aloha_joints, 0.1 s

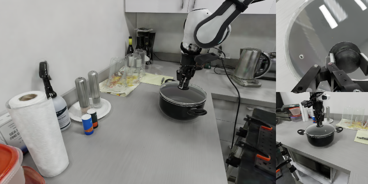R joints -9 11 5 -136 -4 148 12, 509 -33 159, 0 0 -100, 22 98 0, 46. Camera 257 652 487, 56 -68 -48, -77 -64 2
[-0.154, 0.198, 0.080, -2.370, -0.070, 2.583, 0.204, 0.52]

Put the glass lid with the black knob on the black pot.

[-0.154, 0.199, 0.080, -2.373, -0.071, 2.583, 0.205, 0.07]
